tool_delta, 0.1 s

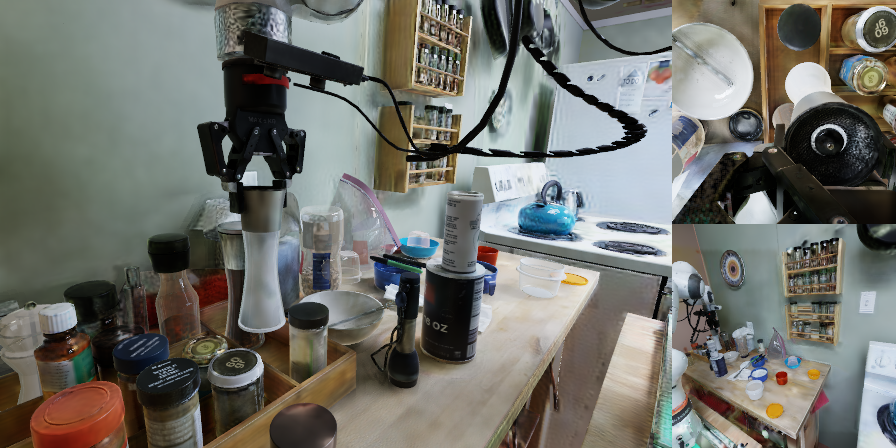R -95 76 445, 1 100 -4, -68 -2 -73, 61. Camera 313, 0 22 98, 100 -2 0

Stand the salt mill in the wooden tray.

R497497511502496503479
